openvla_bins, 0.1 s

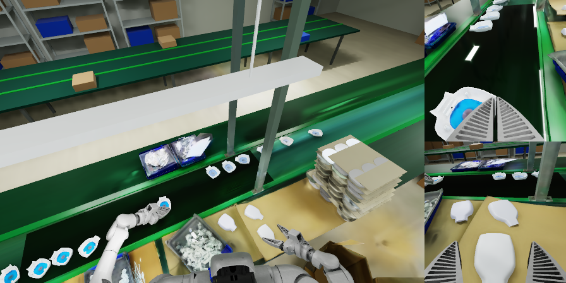R 342 526 1158, -53 -5 85, 80 -36 48, 119. L -289 448 1315, 55 7 83, 62 64 -46, 3. Camera 1300, -2 -70 -72

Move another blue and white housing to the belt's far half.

128 127 126 128 128 128 255 129 127 127 128 128 128 0
